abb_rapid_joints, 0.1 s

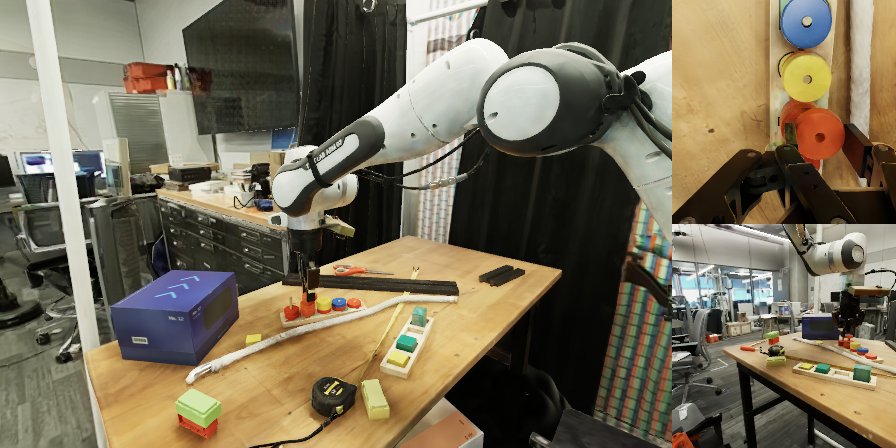R joints 2 33 0 -87 1 119 -62, 700 28 71, -1 0 -100, -90 44 1, 36. Camera 115 474 432, 71 -66 -25, -68 -73 -3
MoveAbsJ [1.8,32.7,0.3,-86.6,1.3,118.7,-62.4], vmax, fine, tool0;
g_MoveTo 35.5;

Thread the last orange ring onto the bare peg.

MoveAbsJ [1.8,34.7,0.3,-84.8,1.3,119.3,-62.4], vmax, fine, tool0;
g_MoveTo 0.6;
